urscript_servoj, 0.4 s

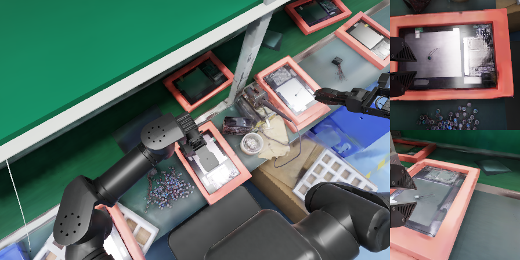R joints 52 -51 -67 -68 -134 67 -14, 267 -667 109, 74 18 -65, -61 -25 -76, 20. L joints -86 14 -92 -92 -8 -13 -82, 358 -87 122, 0 -12 -99, 4 99 -12, 16. Camera 207 20 924, 26 -18 -95, -56 -83 0
servoj([0.9079, -0.8869, -1.1622, -1.1840, -2.3430, 1.1719, -0.2496]) # right
rq_move(207) # right
servoj([-1.4971, 0.2437, -1.6133, -1.6055, -0.1428, -0.2202, -1.4316]) # left
rq_move(218) # left

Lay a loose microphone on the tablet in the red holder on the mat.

halt
